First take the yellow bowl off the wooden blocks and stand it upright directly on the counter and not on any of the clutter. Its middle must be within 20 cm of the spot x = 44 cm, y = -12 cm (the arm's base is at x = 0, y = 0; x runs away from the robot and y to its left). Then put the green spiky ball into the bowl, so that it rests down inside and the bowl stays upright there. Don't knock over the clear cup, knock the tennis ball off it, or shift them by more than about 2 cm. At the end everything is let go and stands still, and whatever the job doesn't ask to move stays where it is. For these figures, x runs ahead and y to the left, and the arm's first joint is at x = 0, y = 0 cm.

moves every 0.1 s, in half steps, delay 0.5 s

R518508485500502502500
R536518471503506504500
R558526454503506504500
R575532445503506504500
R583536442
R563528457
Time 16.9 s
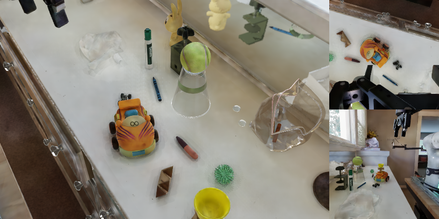C547 R452583377513599494426514565088e362516293

R563526457502502502500
R567526457
R576530447502502502500
R561524457
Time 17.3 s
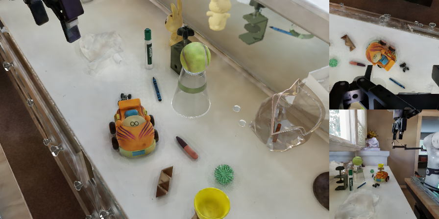C547 R459586371511599494428512569088e362515295

R563528457502502502500
R568528454502502502500
R576530447502502502500
R563524457
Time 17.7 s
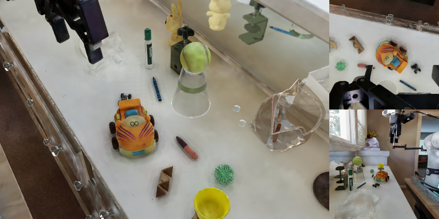C547 R469591364509599495430510571088e365513298

R565524457500502502500
R572524454500502500500
R582524446500502502500
R569518456
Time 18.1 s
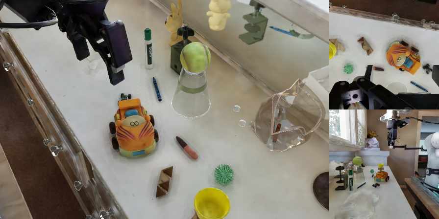C547 R477596357507600496432508573088e369510301

R570520454500502502500
R576524453500502502500
R583528446500504502500
R571522456
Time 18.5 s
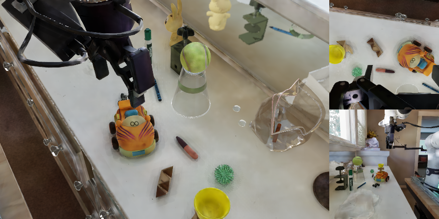C547 R484600351506600497434506575088e374507304

R572526454
R576530451500500502500
R583534444500502502500
R568528454
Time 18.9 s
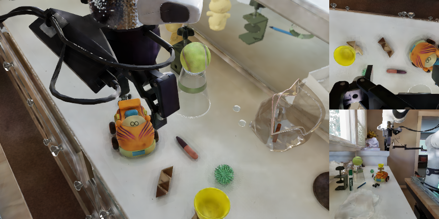C547 R492603345504600498436504577088e381504307

R569534456500502502500
R567536461
R566538463502502502500
R562536465
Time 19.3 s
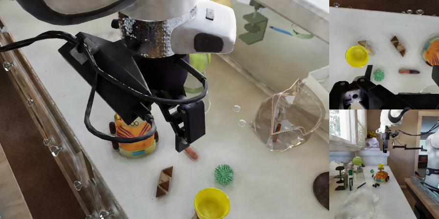C547 R502609337503600499438502578088e391501311

R549526475
R544522480
R536520485502500500500
R533518487
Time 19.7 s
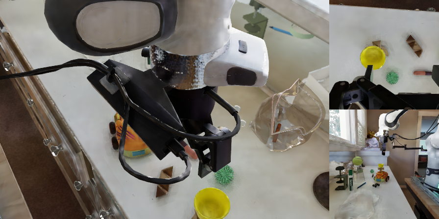C547 R508614332502600499439502579088e399500313

R531516488
R529514488
R527512488504500499500
R527512490
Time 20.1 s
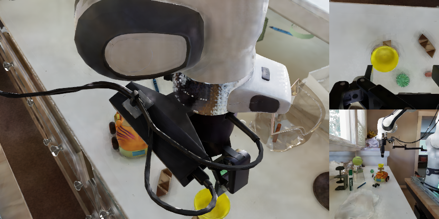C547 R514619327500600498440501580088e407500316

R527512490
R523508491
R521504493
R518498496
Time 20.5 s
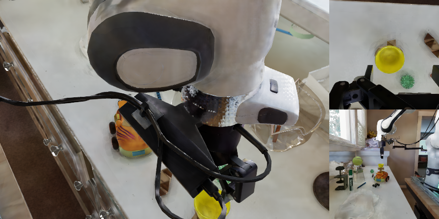C547 R516622326500600499441501580088e411500318

R516496496
R516496498
R516496498
R514496496
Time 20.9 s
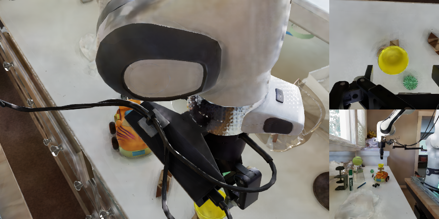C547 R517624325499600499441500581088e413500319

R508498497
R504500499
hold
hold
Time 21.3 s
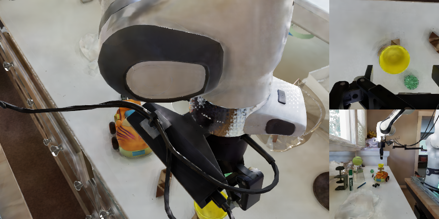C547 R518623325499600499441500581088e414501319

hold
hold
hold
R500524500
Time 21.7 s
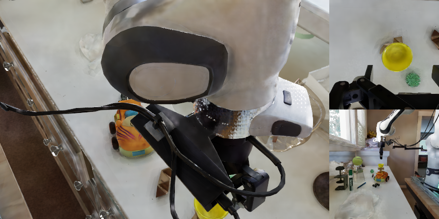C547 R519623325500600500440500580088e415501319

R500546500
R498560500
R496552499
R494546497
R494538499
R494534499
R492530499
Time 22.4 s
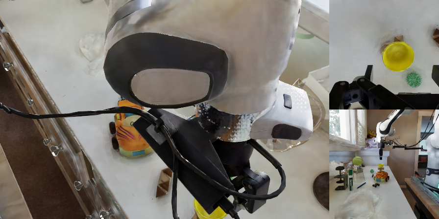C547 R520627325500600500440500580088e417501320

R492528499
R492524499
R492524501
R492524501
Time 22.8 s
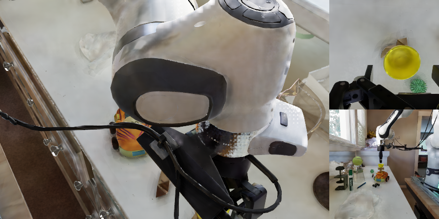C547 R520633325500600500440500580088e422502322

R490520501
R490514501
R490508501
R490504501
